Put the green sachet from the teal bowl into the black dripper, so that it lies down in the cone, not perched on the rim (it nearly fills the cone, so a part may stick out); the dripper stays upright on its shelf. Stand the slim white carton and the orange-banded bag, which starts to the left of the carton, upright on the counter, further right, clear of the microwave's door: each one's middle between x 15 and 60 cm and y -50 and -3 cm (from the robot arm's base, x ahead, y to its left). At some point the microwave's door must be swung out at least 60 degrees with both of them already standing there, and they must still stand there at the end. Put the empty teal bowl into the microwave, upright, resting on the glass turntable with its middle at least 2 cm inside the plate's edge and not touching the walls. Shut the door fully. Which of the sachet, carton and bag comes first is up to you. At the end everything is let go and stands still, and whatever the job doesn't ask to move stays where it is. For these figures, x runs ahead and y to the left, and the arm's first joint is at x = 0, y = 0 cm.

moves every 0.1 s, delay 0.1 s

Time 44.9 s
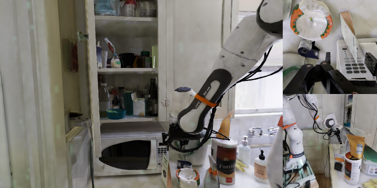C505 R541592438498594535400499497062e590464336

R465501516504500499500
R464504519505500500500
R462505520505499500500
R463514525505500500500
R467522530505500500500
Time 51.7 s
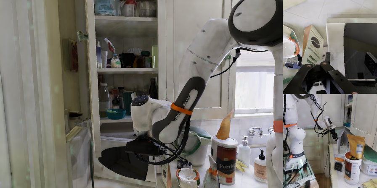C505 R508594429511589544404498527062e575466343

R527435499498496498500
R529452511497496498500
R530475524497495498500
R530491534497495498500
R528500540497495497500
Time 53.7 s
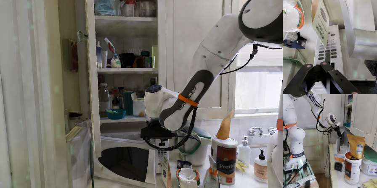C505 R518586441506589545401501513062e582465342

R492495452502490500500
R489496449502488500500
R484497447502488500500
R482497448502488501500
R480497449503487501500
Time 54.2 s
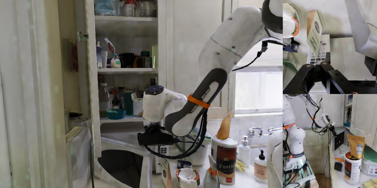C505 R512585426501588548400501500062e588464336

R488498462502491501500
R486498464502491500500
R483498465502490500500
R477498461503488501500
R483498469502491501500
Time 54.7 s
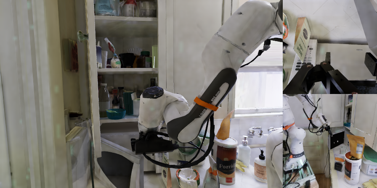C505 R504585413494586550401500487062e590464332

R481499469502491501500
R478498470502490500500
R474498468503489500500
R469499468503488501500
R467499470503489501500
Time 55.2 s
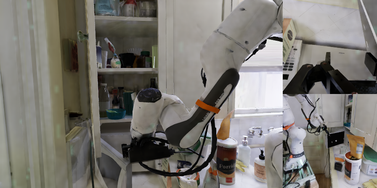C505 R494585401486585552403500475062e589464331

R468500475502490501500
R477501485502493500500
R478502489501494500500
R480502492501494500500
R480502492501494500500
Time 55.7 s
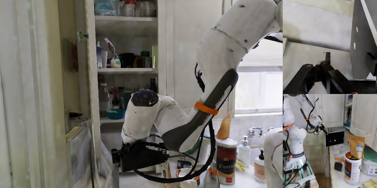C505 R484584393480583552406499465062e587464330

R482502492501495500500
R486502494501496499500
R488502495501497499500
R489501496501497500500
R489501496501497500500
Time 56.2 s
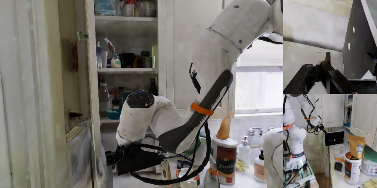C505 R479584390477583552408499460062e584464331

R488501496501497500500
R488501496501497500500
R490501496
R493501498
R495501499
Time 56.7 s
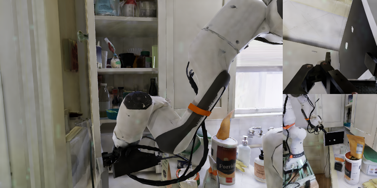C505 R476584389476582552409499458062e582464332

R497501499
R497501499
R498501499
R498501500
hold
hold
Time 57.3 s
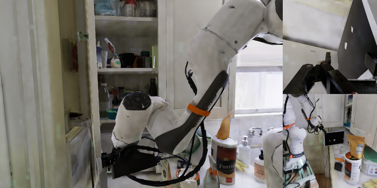C505 R476584389475582552410500457062e582464332

hold
hold
hold
hold
R510483512502496496463
R520466524503491493463
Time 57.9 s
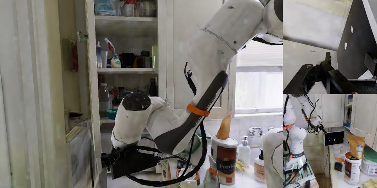C505 R475584389475582552410500457061e582464332

R527450534504488490467
R532440538505486489477
R527438538506486488487
R519441536505485488500
R504446536505486487500
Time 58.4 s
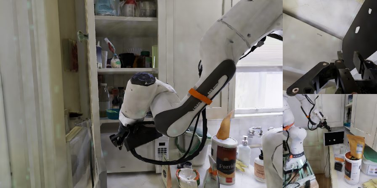C505 R481568404476581553418512444025e591464330

R492449538504486487500
R482452541504486487500
R474455543503487487500
R470457546503487486500
R466459547503487486500
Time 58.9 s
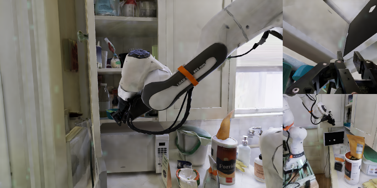C505 R476547419475580555430525433025e592464333

R464459548503487486500
R464459549503487486500
R464458549502487486500
R464458549502487486500
R467471546502488487500
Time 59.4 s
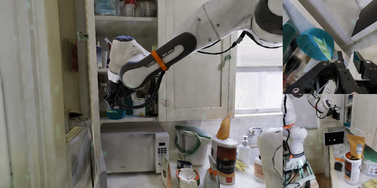C505 R463530437477579557446538425025e579465338

R471484540502490489500
R477495531501492491500
R485506524499495493500
R491512518498496495500
R497513515498497496500
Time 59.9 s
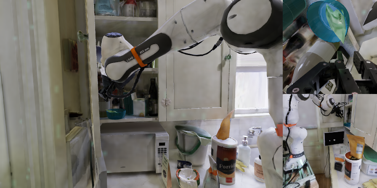C505 R454525449479579558458546422025e565469344

R499512512498498497500
R500509510498498498500
R499508509498497498500
R499507509498497499500
R498507509499497499500
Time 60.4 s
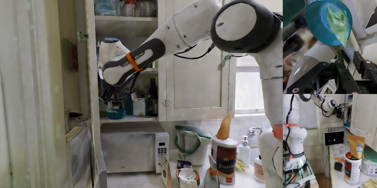C505 R453529452481579558460547421025e561470345

R498507509
R499505507
R500503505
R501501504
R501499504
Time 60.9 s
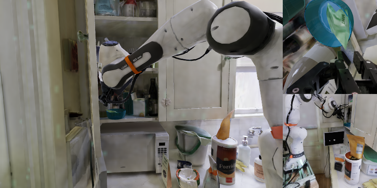C505 R452532454481579558461548421025e560471346

R501499503
R501499503
R501500503
hold
hold
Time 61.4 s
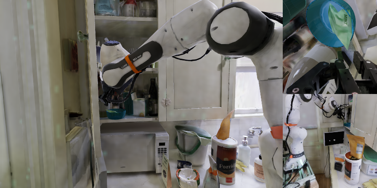C505 R452531455480580557462548421025e560471347

R498501498
R498500498
hold
hold
hold
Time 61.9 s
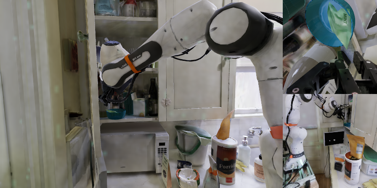C505 R452531455480580557463547420025e559471347

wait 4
R498509505500502500500
R496516510500503500500
R494520513500504500500
R493518513500504501500
R493515512500503501500
R494511511500503502500
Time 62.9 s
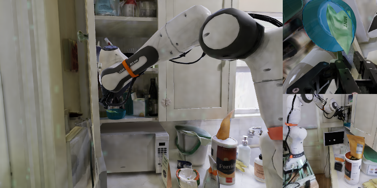C505 R451537457482581556462547420025e556473348

R496508510
R496507509
R496507508
R496507507
R496507507
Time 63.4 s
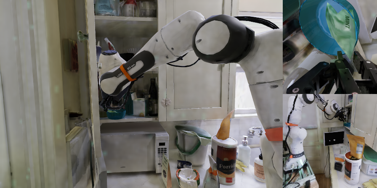C505 R450541460482581556461547421025e554475350

R497505505
R497502504
R498500502
R498499501
R498499501
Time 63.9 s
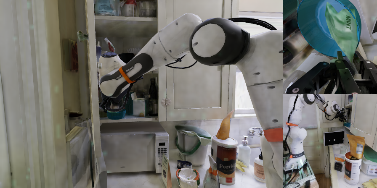C505 R449542462482581556460547421025e552476351

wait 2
R502497505
R505494510
R508495514
R509497515
R507500513
